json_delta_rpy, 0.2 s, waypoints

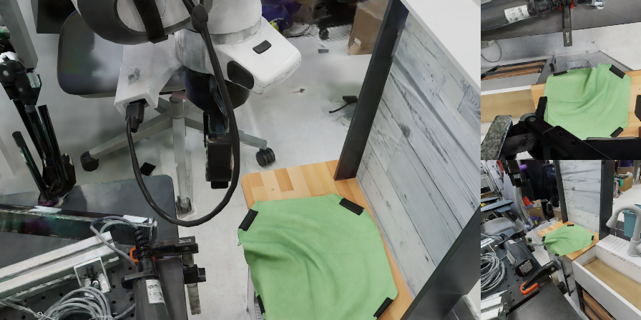R 394 157 342, -2 -2 -100, 5 100 -2, 88. Camera 366 -267 814, 9 66 -74, 99 -13 0

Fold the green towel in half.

{"arm": {"position": {"x": 49.2, "y": 35.0, "z": -72.1}, "rotation": {"roll": -0.4, "pitch": -0.1, "yaw": -0.5}}}
